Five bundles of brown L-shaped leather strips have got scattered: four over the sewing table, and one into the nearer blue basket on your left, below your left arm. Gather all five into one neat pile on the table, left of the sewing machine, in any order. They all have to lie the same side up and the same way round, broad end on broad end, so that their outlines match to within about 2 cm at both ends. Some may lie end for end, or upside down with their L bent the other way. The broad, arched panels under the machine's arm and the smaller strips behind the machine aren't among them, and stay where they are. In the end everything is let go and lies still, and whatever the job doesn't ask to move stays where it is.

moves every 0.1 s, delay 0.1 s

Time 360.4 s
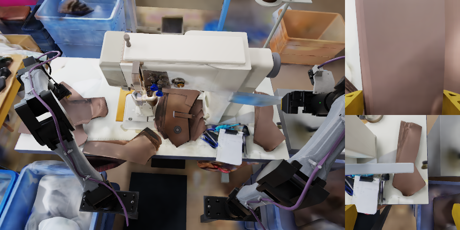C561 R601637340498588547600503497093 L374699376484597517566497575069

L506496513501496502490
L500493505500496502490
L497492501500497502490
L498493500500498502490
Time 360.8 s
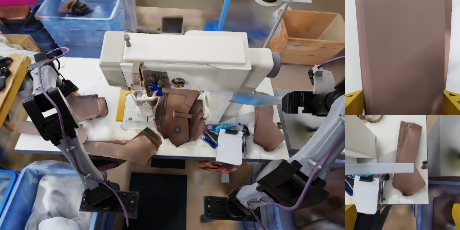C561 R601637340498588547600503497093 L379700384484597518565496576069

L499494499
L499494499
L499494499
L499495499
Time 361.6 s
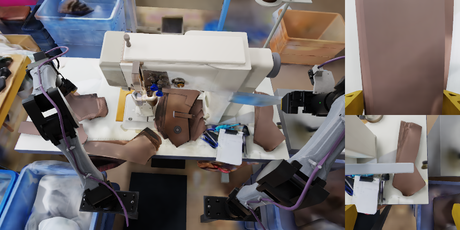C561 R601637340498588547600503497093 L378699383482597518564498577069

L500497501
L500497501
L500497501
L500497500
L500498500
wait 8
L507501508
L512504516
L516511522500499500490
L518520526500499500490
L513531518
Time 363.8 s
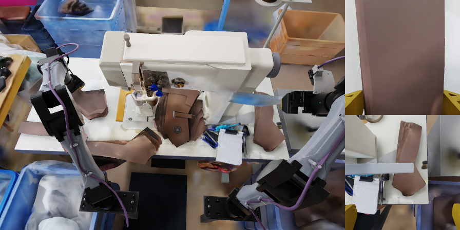C561 R601637340498588547600503497093 L385701391482596520563496577069

L496530501
L497527501
L498525500
L498525500
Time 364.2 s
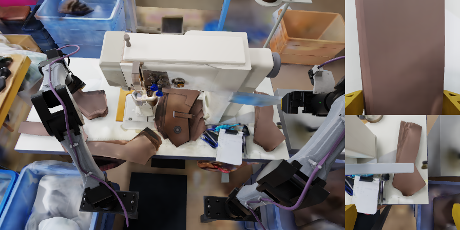C561 R601637340498588547600503497093 L384702391481596520563496577069

L498525500497499499490
L499523499497499499490
L500515499
L500504500
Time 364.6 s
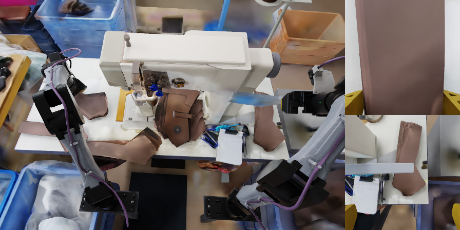C561 R601637340498588547600503497093 L384708391482597518563497578069

hold
hold
hold
L500499500500500500525
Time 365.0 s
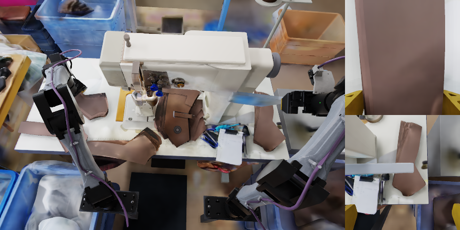C561 R601637340498588547600503497093 L384709391482597518562498578069

L500499500500500500525
L500499500500500500520
hold
hold
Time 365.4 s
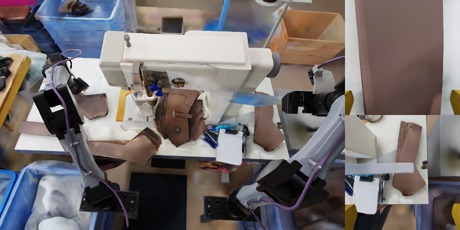C561 R601637340498588547600503497093 L384709391482597518562497578093

hold
L500489500
L500479500
L497462497500499500492
L494449493499498499492
L486454466496490493495
L478463440493481486500
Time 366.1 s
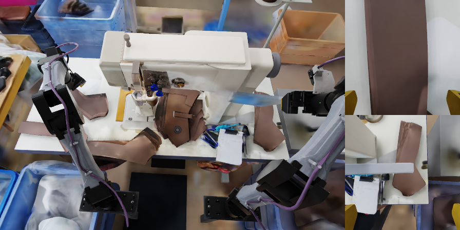C561 R601637340498588547600503497093 L382700393480596520561496579085

L478481413490473478500
L482483405492468474500
L496480414495469475500
L508479425497472475500
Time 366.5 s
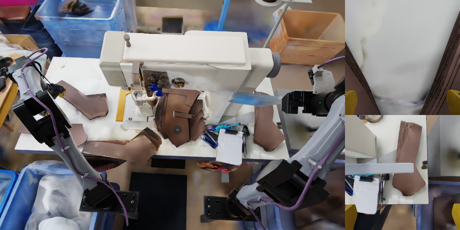C561 R601637340498588547600503497093 L370698373490599507540497592085

L517480446499479479500
L522481461500484482500
L523482479500491487500
L521482489501495491500
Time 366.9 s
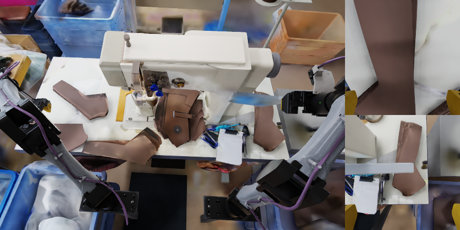C561 R601637340498588547600503497093 L366698351508600502511497599085

L518482495502498494500
L516482495502499495500
L516482495502500496500
L516482495501500496500
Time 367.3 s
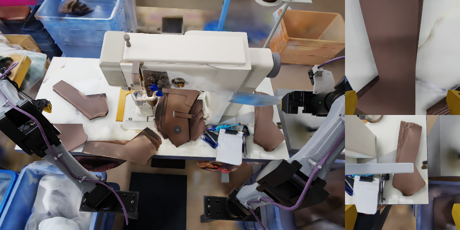C561 R601637340498588547600503497093 L368697350511599503509496600085

L514484496501500496500
L509490497
L505497498
L502500500
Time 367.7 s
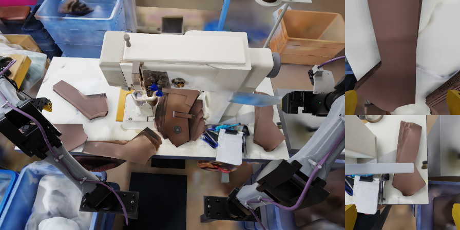C561 R601637340498588547600503497093 L371693349514599504508495600085

hold
L498501501
L498501501
L498501501
L498501501
L498501501
L498501501
L498501501
L498501501
L498501501
L498501501
L498501501
L498501501
L498501501
L498501501
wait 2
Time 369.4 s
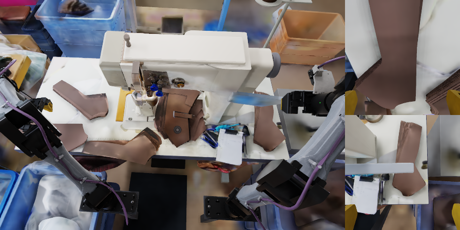C561 R601637340498588547600503497093 L372692349515599504508495600085

L499502500
L500502500
L499512500501499501500
L498521499502498501500
L498537499
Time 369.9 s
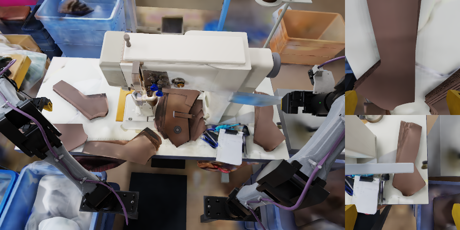C561 R601637340498588547600503497093 L371694349514599504508494599085

L498545500
L496541501502498501500
L496538501
L497534501
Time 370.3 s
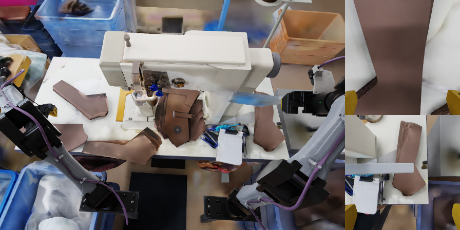C561 R601637340498588547600503497093 L372704349513599505508494599085

L500532500
L502525498
L502518497
L503513497
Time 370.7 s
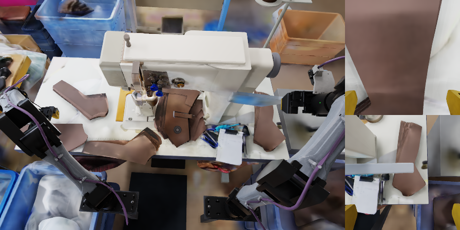C561 R601637340498588547600503497093 L371710350512599506508493599085

L504512497
L505512496499499497500
L505512495499499497500
L505510496499499497500
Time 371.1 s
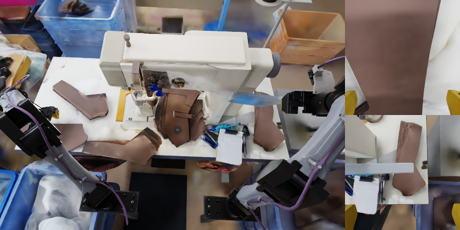C561 R601637340498588547600503497093 L371711350511599507508492599085

L503507497
L501503499
hold
hold
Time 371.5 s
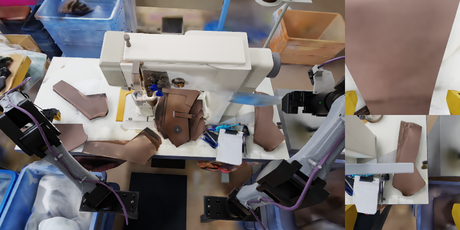C561 R601637340498588547600503497093 L371713349513599506507493600085

L500501500500500499460
L501501500500500499460
L501500500500500500473
L501500499500500500480
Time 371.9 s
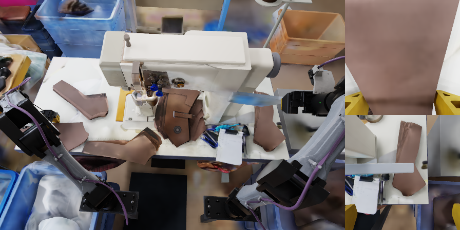C561 R601637340498588547600503497093 L371713349513599506507493600059

L501500499500500500480
L501500499500500500480
R492496496504502503500 L501489499
R484491492509505507500 L501478500
R462483486518507515500 L502458499501501500490
R444470481528510520500 L503439498502502499490
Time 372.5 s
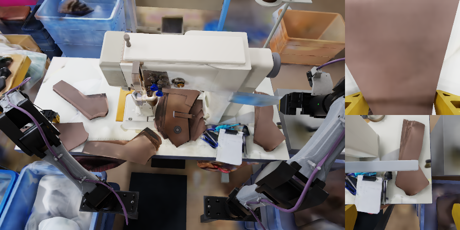C561 R599638339495588548600508495093 L371713349514599506507493600059

R424464484536504525500 L517418497514513500490
R413463490541497527500 L534403493526524501490
R409469499542482526500 L556398488538537505490
R408473505541471524500 L568401487546545509490
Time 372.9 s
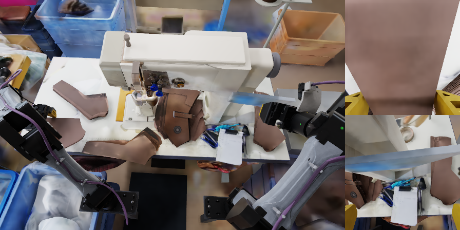C561 R576632330483567572596529496093 L375696348516597517517480597059

R408476505541458517500 L576415487551550515490
R409476500542451511500 L577426490555553521490
R411476488544446504500 L578437492557553528490
R413476478546443500500 L577440495560552535490
